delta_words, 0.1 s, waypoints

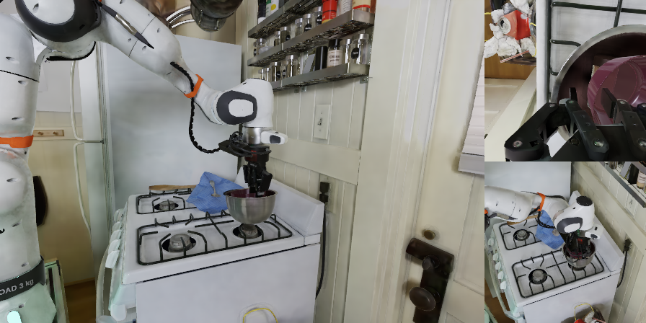R 49 240 729, 1 100 4, -44 -3 90, 36. Camera 358, 1 18 98, 100 -3 0

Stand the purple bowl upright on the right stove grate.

R right 4 away 2 ccw 1 close 1
